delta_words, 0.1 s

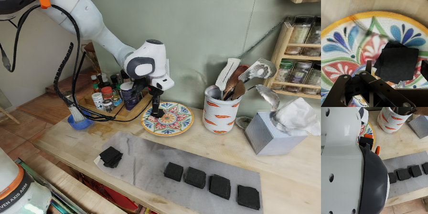R -57 489 648, -8 100 5, 6 -4 100, 76. Camera 524, -4 58 81, 100 7 0

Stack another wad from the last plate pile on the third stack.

R right 4 down 7 away 7 tipaway 1
